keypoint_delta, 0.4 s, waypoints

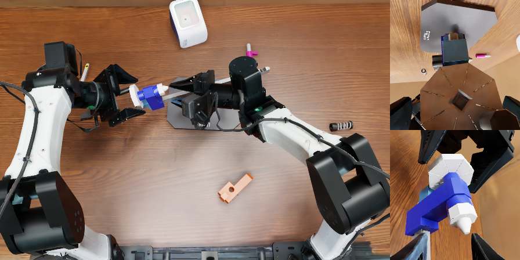R -46 729 333, -94 26 20, -8 -77 64, 38. L -140 723 322, 72 65 26, -25 -10 96, 78. Camera 896, 0 95 31, 100 0 0

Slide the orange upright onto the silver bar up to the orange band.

R529481485500504483503506511 L500500500501501496499500504
